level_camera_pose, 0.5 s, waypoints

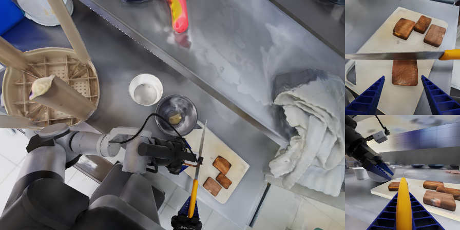R 208 692 -217, 20 -21 96, 98 0 -21, 19. L 192 688 -52, 75 64 -15, -20 0 -98, 72. Camera 760, 18 97 17, 98 -18 0
R552673196520479596598500479019 L548672237575564485480500402072

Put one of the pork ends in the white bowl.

R552673196520479596598500479000 L549682236574564482476500403073
